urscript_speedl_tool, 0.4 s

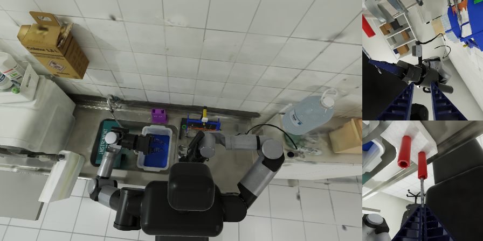R 11 1029 77, -39 82 -41, 73 0 -69, 6. L -89 981 231, 99 1 -14, 14 -40 91, 29. Camera 1326, 1 93 37, 100 -1 0

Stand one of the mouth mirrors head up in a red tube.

speedl(in_tool([0.012, 0.000, 0.015, 0.00, 0.00, 0.00]), a=5) # right
rq_move(255) # right
speedl(in_tool([0.000, 0.000, 0.000, 0.00, 0.00, 0.00]), a=5) # left
rq_move(182) # left
